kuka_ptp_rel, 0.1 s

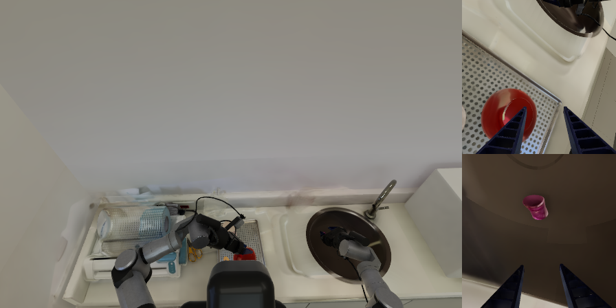R joints -23 -71 30 -69 -96 25 45, 500 -492 -29, 65 5 -76, -36 90 -25, 46. L joints -66 49 -48 -109 90 58 70, 349 -69 137, 5 -73 -68, -74 -48 47, 48. Camera -86 -21 1191, 69 1 -72, -2 -100 -3

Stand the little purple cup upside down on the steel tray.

R: PTP_REL {A1 -0.88, A2 0.39, A3 0.69, A4 1.14, A5 0.82, A6 0.40, A7 1.01}
R: GRIP(45.4)
L: PTP_REL {A1 0.79, A2 -0.15, A3 0.07, A4 -0.66, A5 -1.84, A6 -1.75, A7 -4.55}
L: GRIP(48.0)
